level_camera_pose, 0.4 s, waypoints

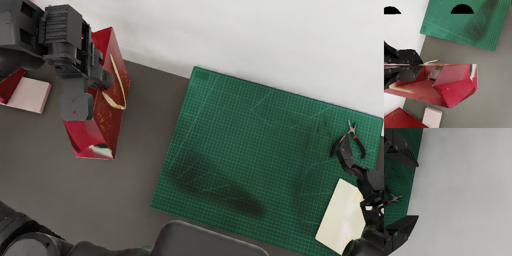R 455 889 194, 2 30 96, 100 3 -3, 108. L -204 748 275, 5 99 12, -100 5 0, 2. Camera 1016, 0 98 22, 100 0 0
R614722299502530596600503497108 L449687319505599512400505500002

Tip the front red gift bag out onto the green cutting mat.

L463684315506600500401506484000
